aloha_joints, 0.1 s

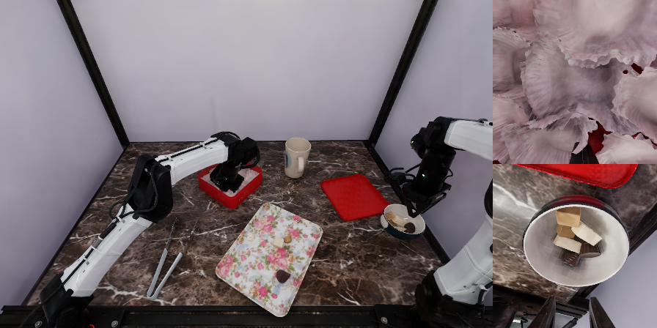R joints -10 95 74 -78 6 -38, 245 -471 115, -17 -5 -98, 43 -90 -3, 32. L joints -44 154 144 -77 -22 -13, 422 90 26, 28 23 -93, -44 -83 -34, 3. Camera -171 -3 652, 76 1 -65, 0 -100 -1
[-0.761, 2.681, 2.512, -1.347, -0.380, -0.234, 0.03, -0.173, 1.652, 1.292, -1.360, 0.097, -0.670, 0.33]

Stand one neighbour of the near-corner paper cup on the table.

[-0.764, 2.633, 2.495, -1.358, -0.398, -0.234, 0.03, -0.173, 1.652, 1.292, -1.360, 0.097, -0.670, 0.32]
